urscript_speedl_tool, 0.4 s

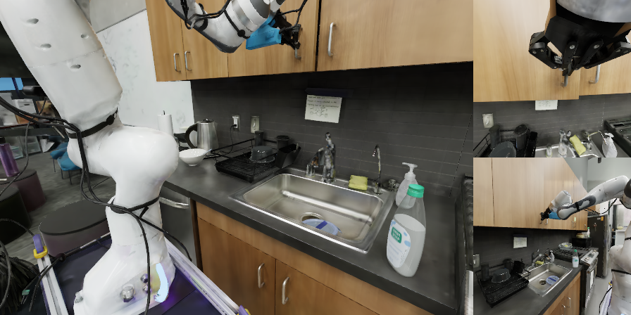R 219 -122 910, 69 47 56, 63 0 -78, 10. Camera 597, -1 31 95, 100 4 0

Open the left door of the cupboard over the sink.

speedl(in_tool([-0.058, -0.012, -0.111, -0.14, 0.00, 0.08]), a=5)
rq_move(255)
